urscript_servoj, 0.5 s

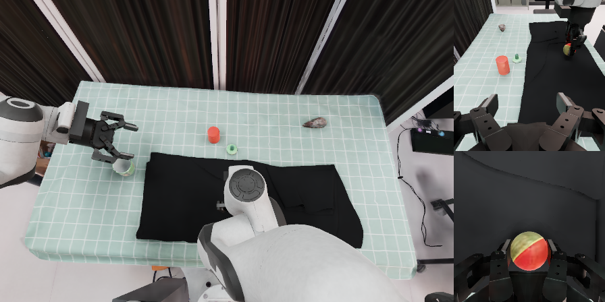R joints 62 11 -26 -155 15 165 -27, 337 -34 41, 1 -1 -100, 7 -100 1, 44. L joints 40 21 -15 -123 -48 106 97, 494 284 161, 2 -84 -53, -100 -4 1, 78. Camera 210 3 864, 36 1 -93, 5 -100 1
servoj([1.0809, 0.1854, -0.4455, -2.7139, 0.2662, 2.8758, -0.4692]) # right
rq_move(124) # right
servoj([0.6911, 0.3683, -0.2668, -2.1408, -0.8463, 1.8513, 1.6967]) # left
rq_move(21) # left

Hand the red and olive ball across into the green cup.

servoj([1.0870, 0.1113, -0.4724, -2.5496, 0.5655, 2.7044, -0.7306]) # right
rq_move(245) # right
servoj([0.6181, 0.2754, -0.3228, -2.2607, -0.9557, 1.9696, 1.6755]) # left
